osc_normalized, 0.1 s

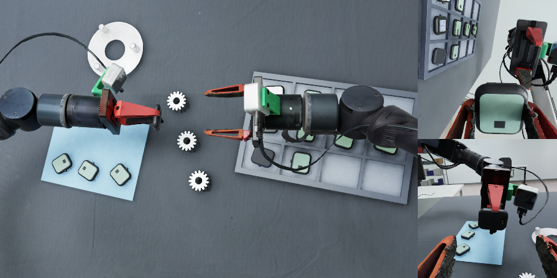R 444 -84 194, 3 100 6, 100 -3 -5, 58. L 447 32 171, -6 -98 -21, 13 -21 97, 36. Camera 298 -215 852, 15 21 -97, 0 -98 -21

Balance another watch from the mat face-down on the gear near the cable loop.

[-0.001, 0.034, -0.008, 0.020, -0.014, -0.003, -0.26, -0.006, -0.045, 0.024, -0.072, -0.039, 0.009, 0.48]
